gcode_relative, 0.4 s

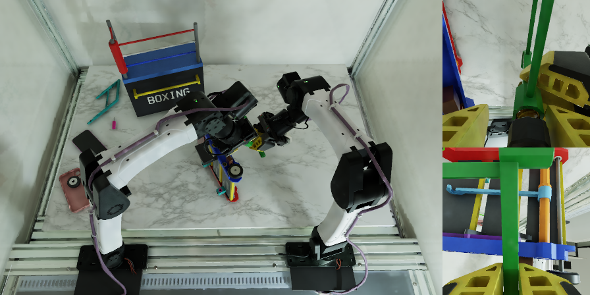R 267 -103 207, -20 70 -69, -93 -36 -9, 10. L 250 -73 245, 23 -41 -88, 36 -81 47, 43. Camera -170 -5 946, 50 -1 -87, -1 -100 1

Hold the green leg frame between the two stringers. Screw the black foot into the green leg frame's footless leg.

T1 G91 G1 X0.0 Y0.0 Z0.0 A0.0 B0.0 C0.0 S0.0
T2 G91 G1 X0.9 Y0.0 Z0.0 A0.3 B-0.4 C-0.1 S38.7
